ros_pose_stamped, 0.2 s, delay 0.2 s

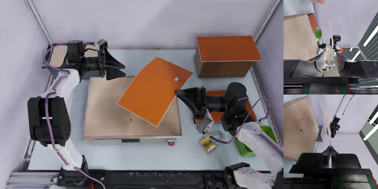R 247 -72 291, 2 100 -1, 2 1 100, 3. L 361 143 285, 15 -99 -7, -2 -7 100, 42. Camera -169 34 937, 54 3 -84, 4 -100 -2
right_pose: {position: {x: 0.2468, y: -0.0717, z: 0.2915}, orientation: {x: -0.015, y: -0.710, z: -0.704, w: 0.001}}
right_gripper: {position: 0.0034}
left_pose: {position: {x: 0.3611, y: 0.1433, z: 0.2852}, orientation: {x: 0.729, y: 0.044, z: 0.062, w: 0.680}}
left_gripper: {position: 0.0424}

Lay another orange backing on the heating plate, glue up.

right_pose: {position: {x: 0.2402, y: -0.0651, z: 0.2983}, orientation: {x: 0.003, y: -0.708, z: -0.706, w: 0.004}}
right_gripper: {position: 0.0000}
left_pose: {position: {x: 0.3598, y: 0.1289, z: 0.2969}, orientation: {x: 0.707, y: 0.042, z: 0.043, w: 0.704}}
left_gripper: {position: 0.0417}
